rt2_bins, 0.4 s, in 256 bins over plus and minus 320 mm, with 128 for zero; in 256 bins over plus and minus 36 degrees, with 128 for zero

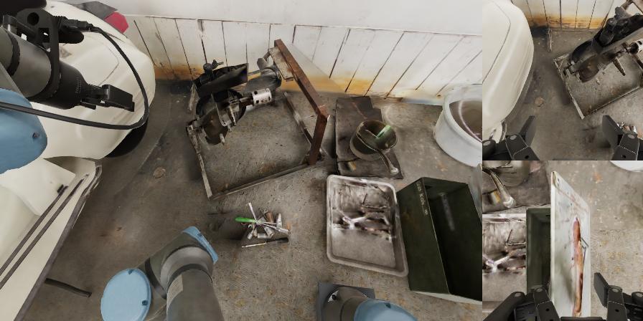R 335 -721 301, 17 -2 -99, -11 -99 0, 59. L 372 340 617, 49 2 -87, 0 -100 -2, 88. Camera 73 0 939, 49 10 -87, 11 -99 -5

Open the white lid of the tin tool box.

0 127 120 132 128 128 128 85 128 128 128 128 128 128 0
